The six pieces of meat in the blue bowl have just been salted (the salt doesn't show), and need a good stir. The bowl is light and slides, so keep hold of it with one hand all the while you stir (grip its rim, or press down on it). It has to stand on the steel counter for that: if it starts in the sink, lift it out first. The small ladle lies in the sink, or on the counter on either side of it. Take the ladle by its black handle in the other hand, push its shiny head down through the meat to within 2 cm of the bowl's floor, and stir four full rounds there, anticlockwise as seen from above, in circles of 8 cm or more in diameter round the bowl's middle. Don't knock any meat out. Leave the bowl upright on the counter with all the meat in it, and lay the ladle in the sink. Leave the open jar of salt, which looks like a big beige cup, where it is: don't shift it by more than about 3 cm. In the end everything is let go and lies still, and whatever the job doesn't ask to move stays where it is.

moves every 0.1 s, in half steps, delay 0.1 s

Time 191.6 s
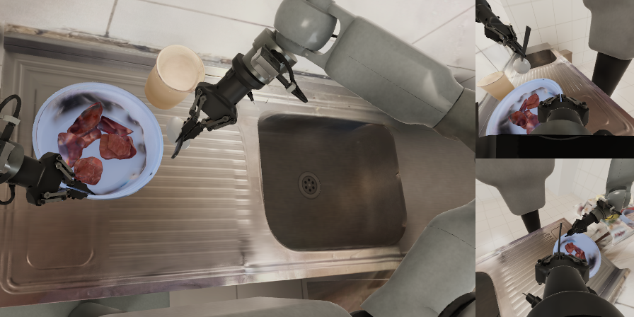C558 R559675311464580451414492550005e651577294 L530704289581557491479515403005e420613240

R475498491490508503496
R472498490488510504496
R470500491488510502496
R477500492492506502496
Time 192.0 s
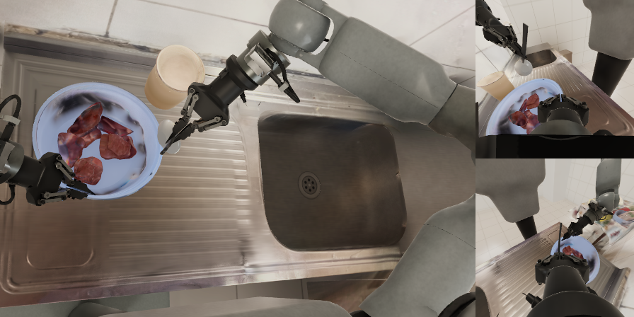C558 R555675310458575448418494557005e649577295 L530704289581557491479515403005e420613240

R477500490490506503496
R469496489488510504496
R468498490487510505496e487502509
R468498487487510505496e486502507
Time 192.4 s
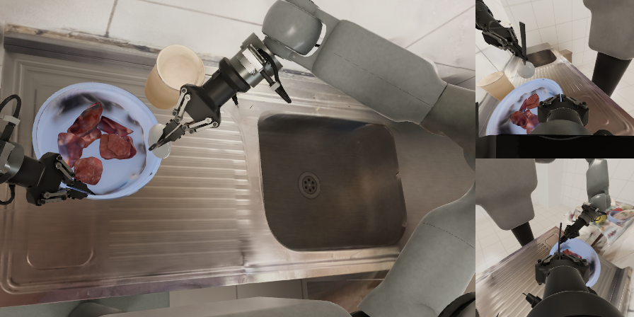C558 R550674308453569445423497563005e648579297 L530704289581557491479515403005e420613240

R480502492492506502496
R481500490492506502496
R477498490490508503496
R476500488490506503496
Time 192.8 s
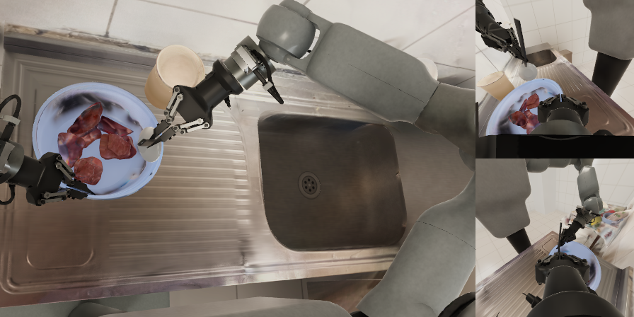C558 R545674307447564444427500569005e647580298 L530704289581557491479515403005e420613240

R477498490493506504496
R477498492493506504496
R481496490493504504496
R486498491495504503496
